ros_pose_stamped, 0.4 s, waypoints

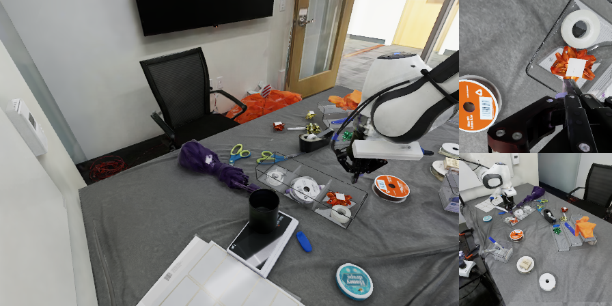R 512 6 108, -2 0 -100, 70 72 -2, 0. Camera 283 568 600, 68 -42 -61, -55 -83 -5
pose: {position: {x: 0.5115, y: 0.0063, z: 0.1083}, orientation: {x: -0.376, y: -0.926, z: 0.006, w: 0.009}}
gripper: {position: 0.0000}

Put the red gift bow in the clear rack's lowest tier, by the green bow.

pose: {position: {x: 0.5194, y: 0.0107, z: 0.1098}, orientation: {x: -0.384, y: -0.923, z: 0.001, w: 0.000}}
gripper: {position: 0.0400}
